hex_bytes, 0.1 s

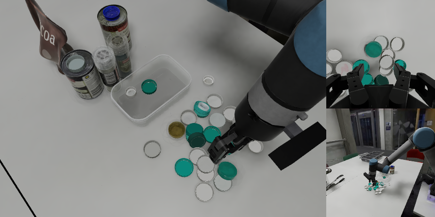R 124 464 147, -20 97 -13, -83 -24 -51, 55. Camera 547, -1 89 46, 100 1 0

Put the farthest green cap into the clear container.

7F280A80B8087FD80859C
